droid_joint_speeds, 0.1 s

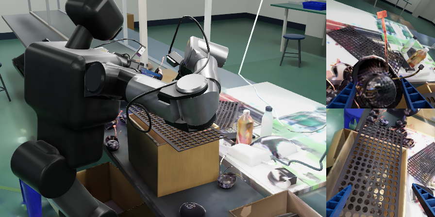R joints 11 -90 -38 -131 60 -63 37, 315 -193 368, 32 63 -71, 94 -13 31, 100. L joints -36 61 -23 -94 -85 -31 -85, 565 175 292, 71 -61 -35, -47 -78 41, 68. Camera -689 -1035 844, 68 63 -38, 68 -73 0

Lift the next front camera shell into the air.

[0.00, 0.00, 0.00, 0.00, 0.00, 0.00, 0.00, 0.00, -0.06, -0.09, 0.06, 0.09, 0.10, -0.05, 0.13, 0.73]
